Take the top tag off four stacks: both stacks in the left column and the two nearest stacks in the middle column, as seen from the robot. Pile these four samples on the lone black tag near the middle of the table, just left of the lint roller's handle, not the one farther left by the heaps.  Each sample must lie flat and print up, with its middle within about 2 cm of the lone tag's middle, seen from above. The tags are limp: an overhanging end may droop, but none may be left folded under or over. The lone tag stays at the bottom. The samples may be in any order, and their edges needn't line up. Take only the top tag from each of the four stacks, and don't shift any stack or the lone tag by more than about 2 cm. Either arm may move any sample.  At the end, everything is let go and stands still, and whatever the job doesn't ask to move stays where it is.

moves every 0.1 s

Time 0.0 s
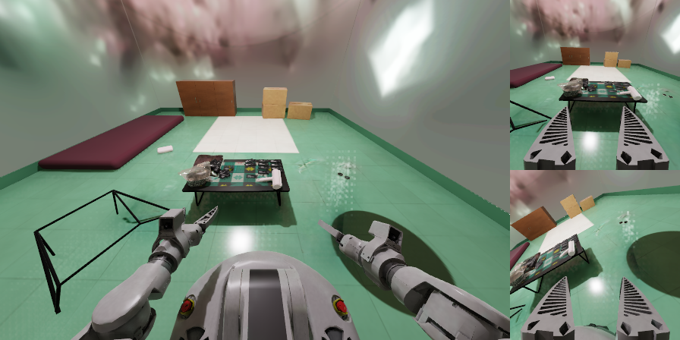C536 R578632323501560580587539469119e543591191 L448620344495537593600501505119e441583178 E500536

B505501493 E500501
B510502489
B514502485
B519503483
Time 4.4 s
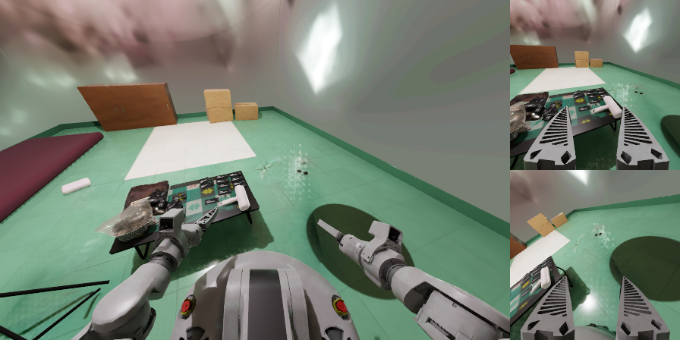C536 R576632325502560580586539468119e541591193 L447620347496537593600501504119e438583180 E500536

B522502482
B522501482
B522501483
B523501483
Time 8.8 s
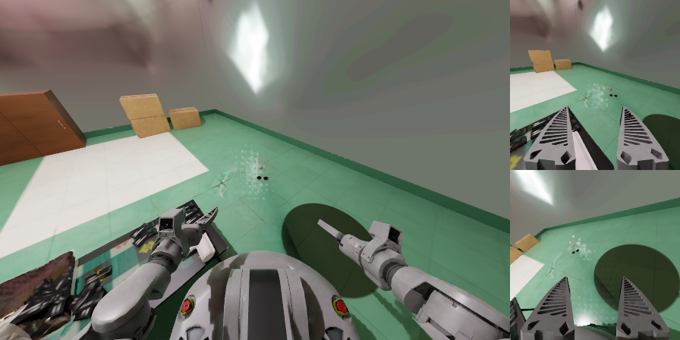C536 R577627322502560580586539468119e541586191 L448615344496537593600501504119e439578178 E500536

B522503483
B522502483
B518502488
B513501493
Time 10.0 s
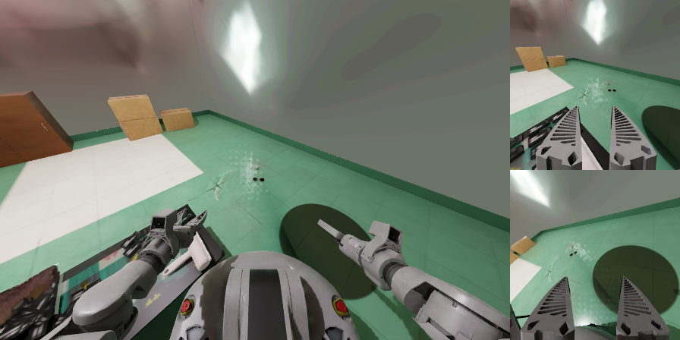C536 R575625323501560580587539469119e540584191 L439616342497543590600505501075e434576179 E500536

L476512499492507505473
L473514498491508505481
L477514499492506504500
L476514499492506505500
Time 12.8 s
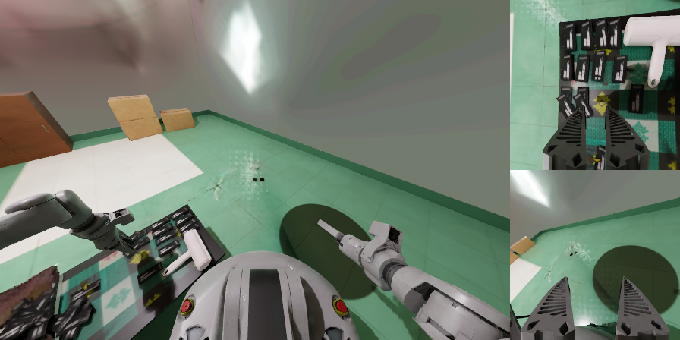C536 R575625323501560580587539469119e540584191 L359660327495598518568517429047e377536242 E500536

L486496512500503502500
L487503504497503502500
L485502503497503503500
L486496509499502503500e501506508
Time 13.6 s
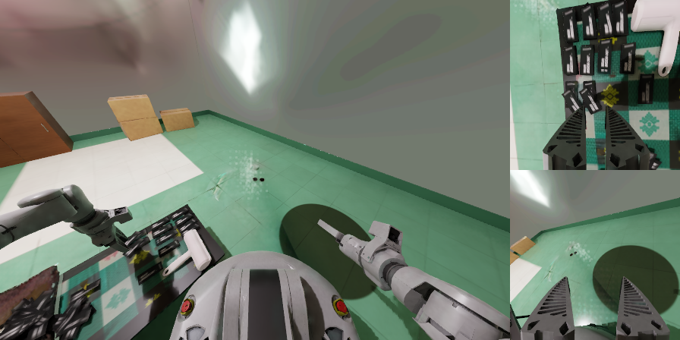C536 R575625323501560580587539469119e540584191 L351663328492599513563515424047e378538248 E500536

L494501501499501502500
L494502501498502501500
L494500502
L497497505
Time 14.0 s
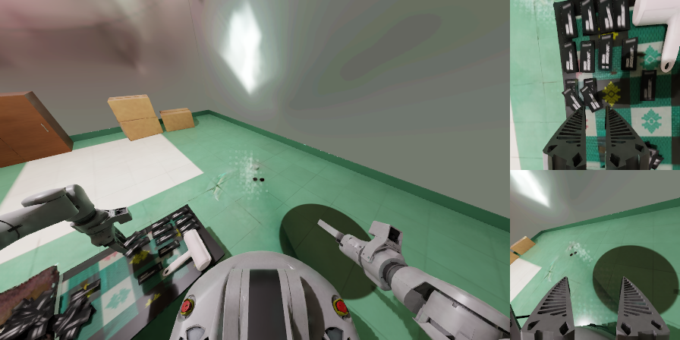C536 R575625323501560580587539469119e540584191 L349664328490599511562514423047e378539250 E500536

L499499502
hold
hold
hold
hold
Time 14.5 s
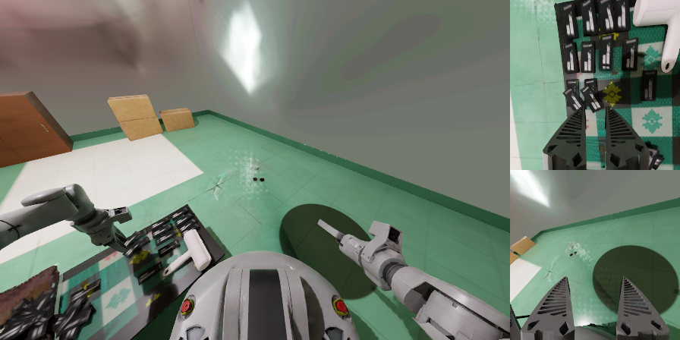C536 R575625323501560580587539469119e540584191 L349663328490599511562515423047e378539250 E500536

hold
L500505504499492500500
L500510508499485499500
L501507518500480497500
L502507519500480497500
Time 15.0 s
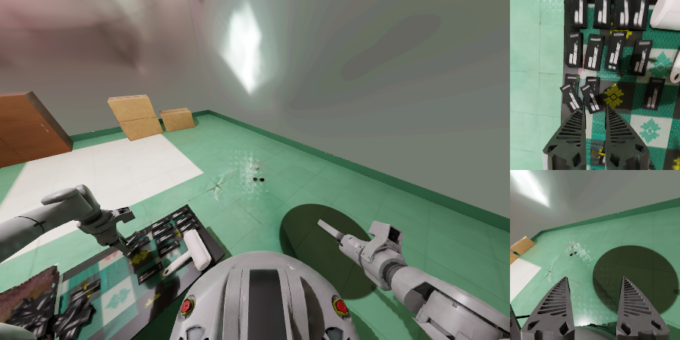C536 R575625323501560580587539469119e540584191 L349668328490599506573511433047e380545255 E500536

L502501517501487498500
L502501514501489498500
L500505509500488498500e505500519
L502506510500488498500e506499521
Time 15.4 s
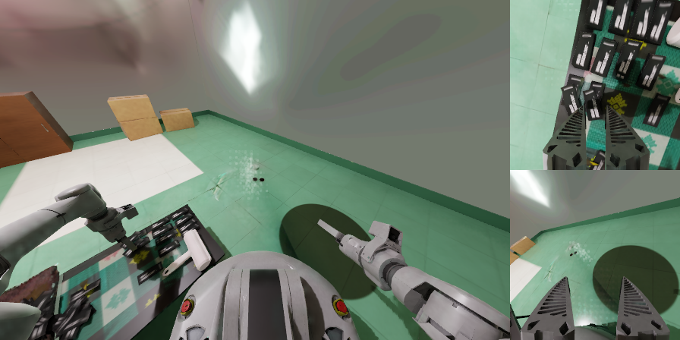C536 R575625323501560580587539469119e540584191 L350671332492600503585508448047e382549264 E500536

L498498511501492499500
L500499509501493499500
L501502506500493499500
L501504505500492499500
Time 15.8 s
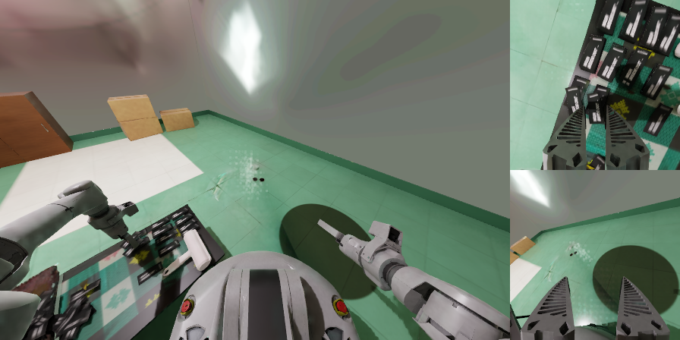C536 R575625323501560580587539469119e540584191 L350672334493600503589507456047e384549268 E500536

L501503505500492499500
L500504504499493499500e505496515
L500503504499494499500e504493514
L498496508501496500500
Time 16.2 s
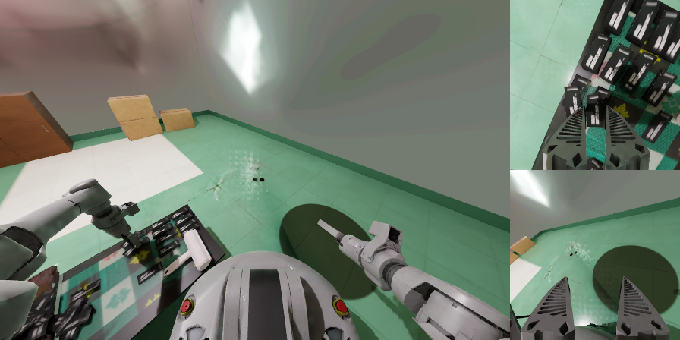C536 R575625323501560580587539469119e540584191 L350674336494600500593505464047e386548273 E500536

L499496505
hold
hold
hold
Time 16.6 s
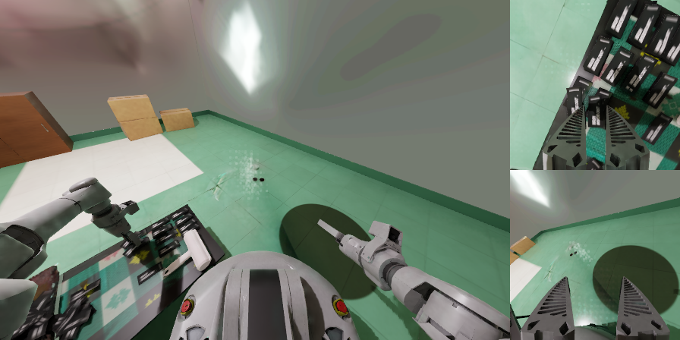C536 R575625323501560580587539469119e540584191 L350673336494600501593506465047e386548274 E500536

hold
hold
L500502500
L500505500
L500505500
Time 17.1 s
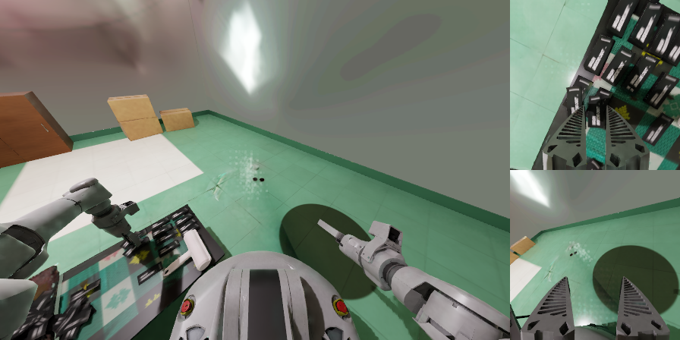C536 R575625323501560580587539469119e540584191 L350674336494600501594506465047e386548274 E500536

L501505501
L501506502
L501506501
L500504501e500496503
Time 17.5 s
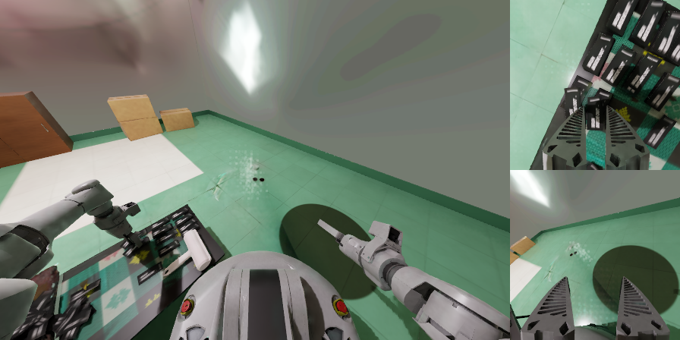C536 R575625323501560580587539469119e540584191 L351676336494600500594505465047e387549275 E500536

L499503501e500495503
L496499504
L498501503
L501502502
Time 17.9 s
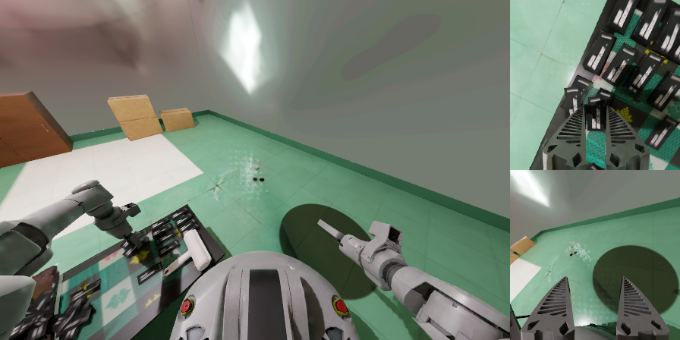C536 R575625323501560580587539469119e540584191 L350677336494600500594506465047e387548276 E500536

L501502501
L500502501
hold
hold
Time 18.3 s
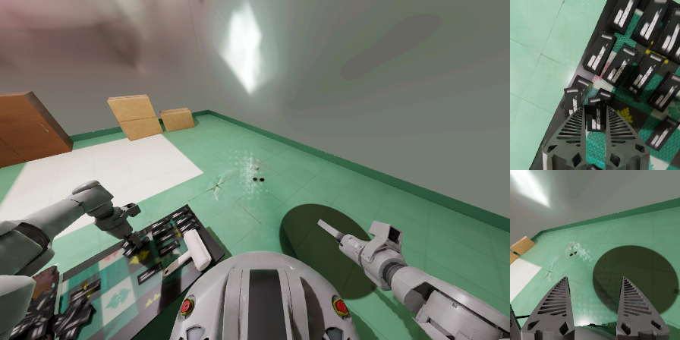C536 R575625323501560580587539469119e540584191 L350677336494600501594506465047e387549276 E500536

hold
L501501501501501500479
L501500501501501500479
L500500499500501500490
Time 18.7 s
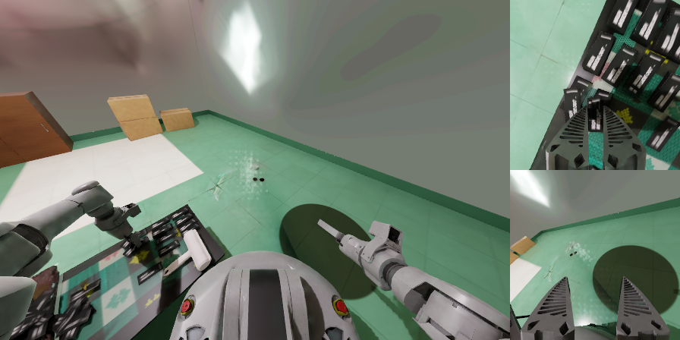C536 R575625323501560580587539469119e540584191 L350677336494600501593506465032e387549276 E500536

L500500500500500500495
L500500500500500500495
L500500500500500500495
L500494500500500500505
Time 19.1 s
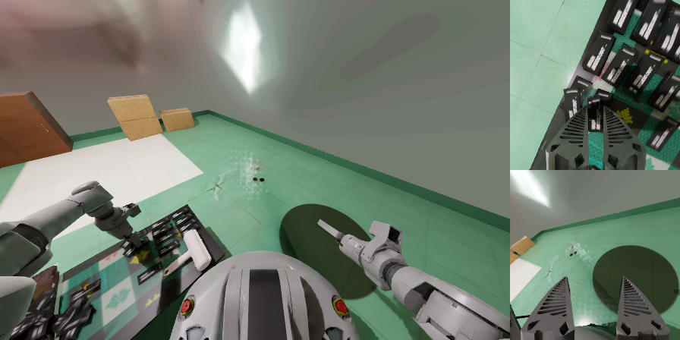C536 R575625323501560580587539469119e540584191 L350677336494600501593506464032e387548276 E500536

L500488500
L500490499
L500496499
hold
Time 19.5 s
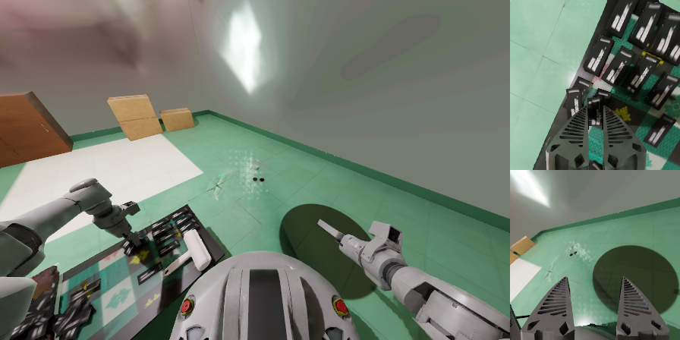C536 R575625323501560580587539469119e540584191 L350674337494600501593506464032e386547275 E500536

hold
hold
L500488499501499501500
L500476499501499503500
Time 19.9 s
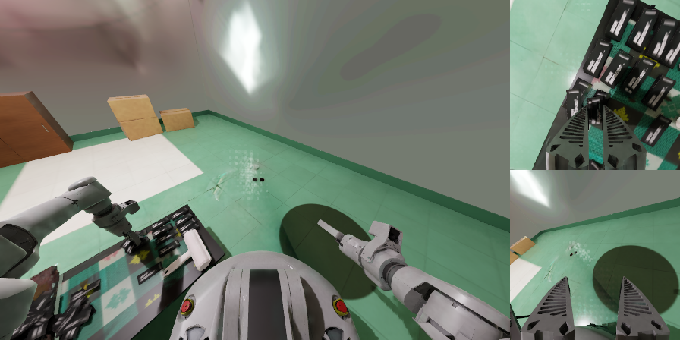C536 R575625323501560580587539469119e540584191 L351673337494600502593506465032e385546273 E500536

L505478485501505506500
L513484474502509507500
L511495466499509506500
L511504460497511504500
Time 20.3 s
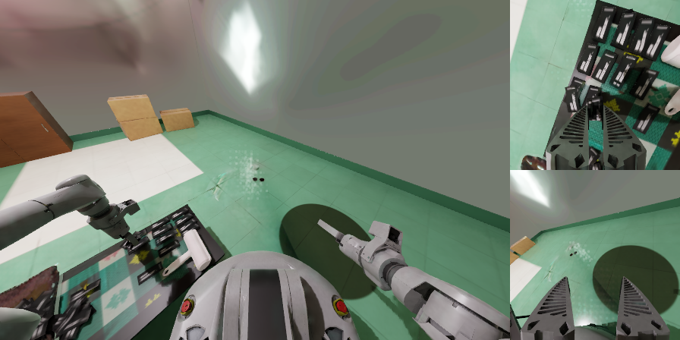C536 R575625323501560580587539469119e540584191 L356664332487599508589515457032e379539259 E500536

L515504464498514502500
L518507458497517501500
L519509455497518501500e497487467
L519512450496518501500e496503460
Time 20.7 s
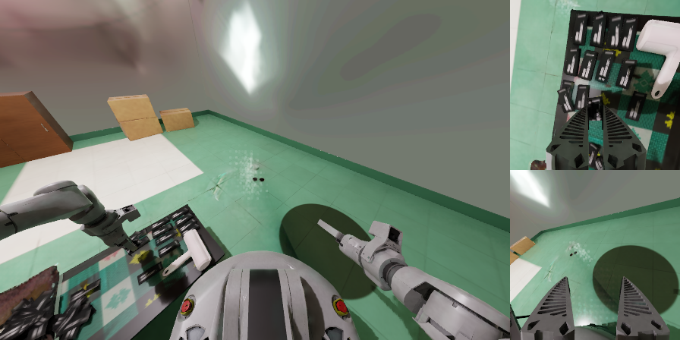C536 R575625323501560580587539469119e540584191 L362661325488598513578518440032e378530248 E500536

L524519441494517500500e495513454
L520520448494512499500e497512465
L520519454495511498500
L520511467498513499500
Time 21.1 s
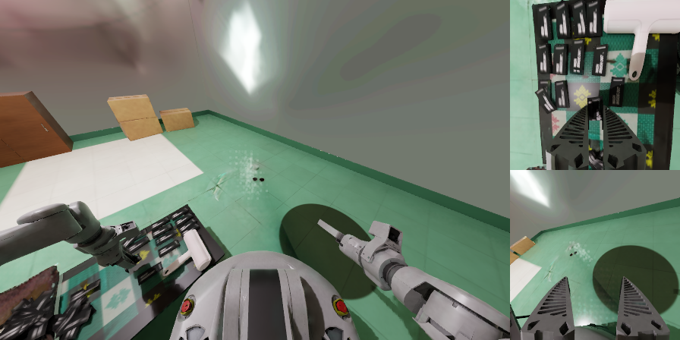C536 R575625323501560580587539469119e540584191 L367665312489599511568515428032e377534236 E500536

L518511471497510499500
L518511476498504499500
L517508484e501514483
L516509494499501499500e501514496
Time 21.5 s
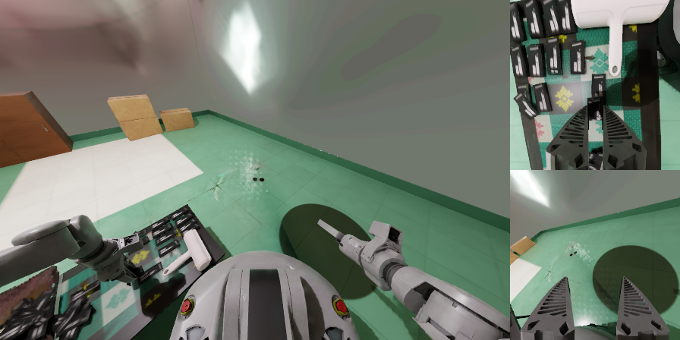C536 R575625323501560580587539469119e540584191 L374669302491599509561513422032e377536229 E500536

L516508507498500498500
L512502518499500499500
L510500520499500499500
L505498516
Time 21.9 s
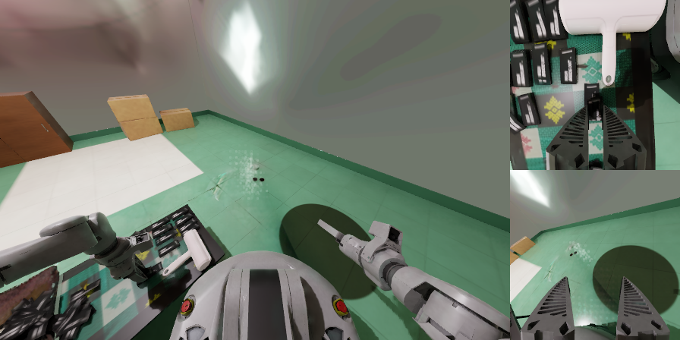C536 R575625323501560580587539469119e540584191 L382672304495600505561507421032e377539236 E500536

L503498516e501511506
L505503510500499500500e502515504
L507502512
L502499513501500500500
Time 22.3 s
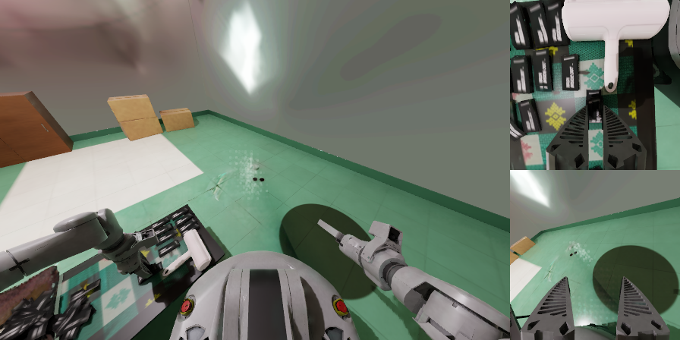C536 R575625323501560580587539469119e540584191 L385674306496600504561506421032e377542239 E500536

L500501508
L500502506
L501503505e502510500
L501503505e502511500
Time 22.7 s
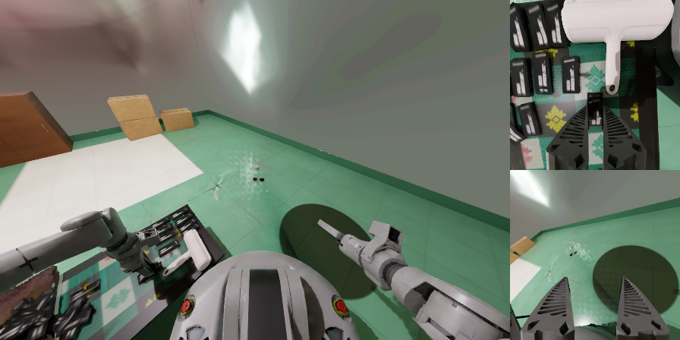C536 R575625323501560580587539469119e540584191 L386675308496600504561506421032e378544240 E500536

L502504505
L500502504
L498500504
L497500502
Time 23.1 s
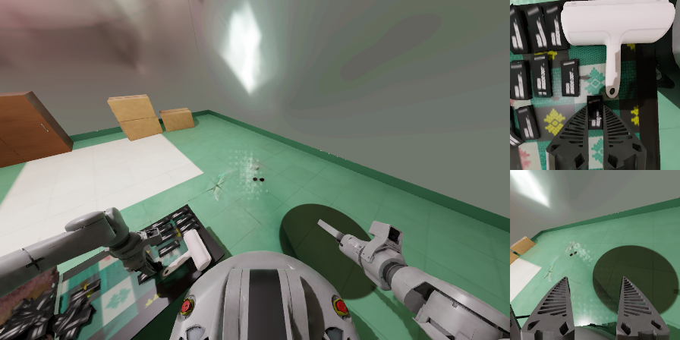C536 R575625323501560580587539469119e540584191 L387676309496600504561506421032e378545241 E500536

L497500501
L497500501
L496500501
L498500501
hold
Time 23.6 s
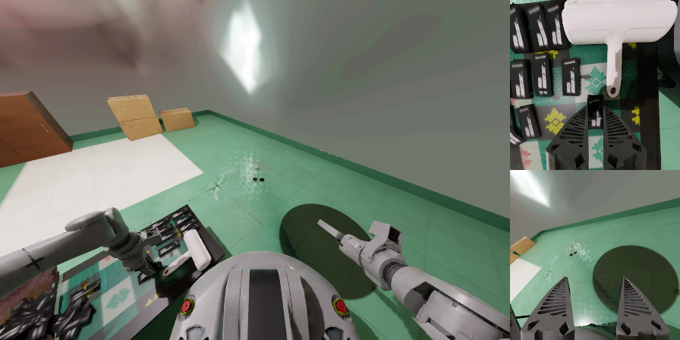C536 R575625323501560580587539469119e540584191 L386676309495600504561506421032e378545241 E500536

hold
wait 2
L500500500500500500516
L500500500500500500516
L500500500500500500511
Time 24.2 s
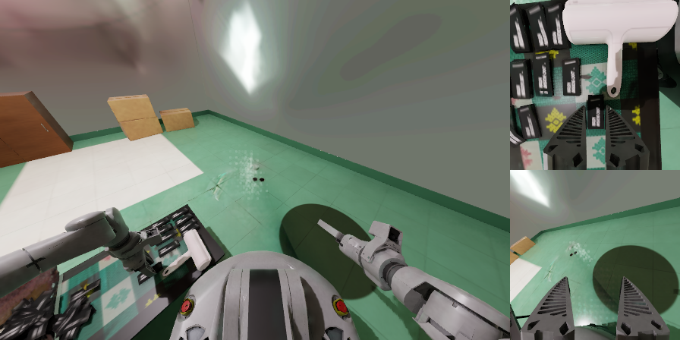C536 R575625323501560580587539469119e540584191 L386676309495600504561506421046e378546241 E500536

hold
hold
hold
hold
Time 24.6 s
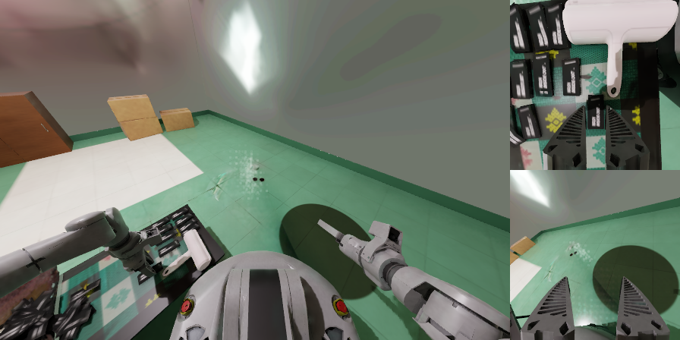C536 R575625323501560580587539469119e540584191 L386675309495600504561506421046e378545241 E500536

L500498500
L500496500
L490484508501496501500
L480474515501493502500
L474480519502491502500
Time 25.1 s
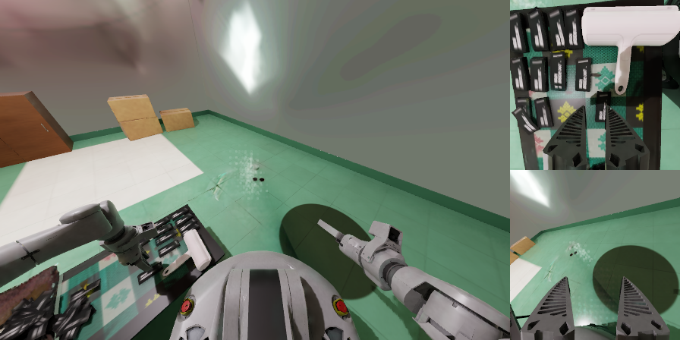C536 R575625323501560580587539469119e540584191 L380669313492600506566509425046e378543242 E500536

L472489523503490502500
L473493523503490502500
L473493527503490502500
L472494528503490502500
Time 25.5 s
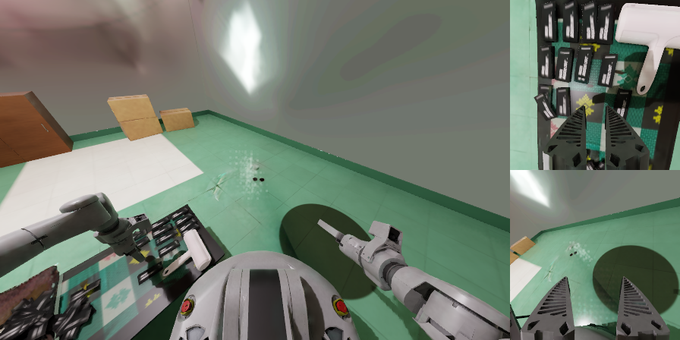C536 R575625323501560580587539469119e540584191 L369668321488599506575513435046e378544247 E500536

L473493530504490502500
L472495530503490502500
L471498529502490501500
L472495531503490500500
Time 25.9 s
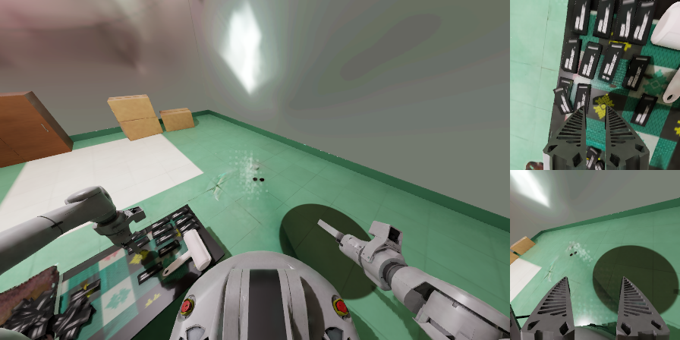C536 R575625323501560580587539469119e540584191 L357668329484599506583517446046e380547256 E500536

L474498532503491499500
L475503530502491499500
L478503530502492499500
L488499524502495498500
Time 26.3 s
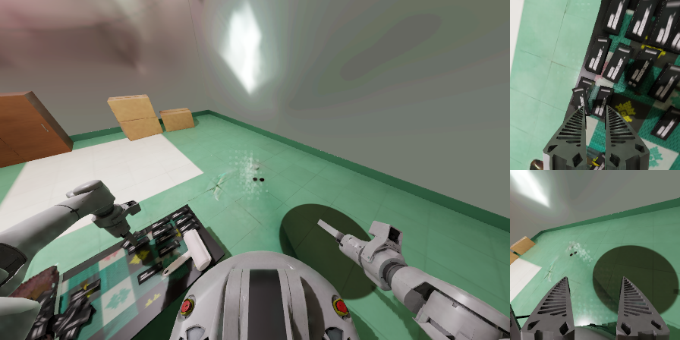C536 R575625323501560580587539469119e540584191 L347670338483598505588517456046e384550267 E500536

L492501519502496498500
L490504515501496499500
L491505514501496499500e508495522
L493502514502497499500e507493520
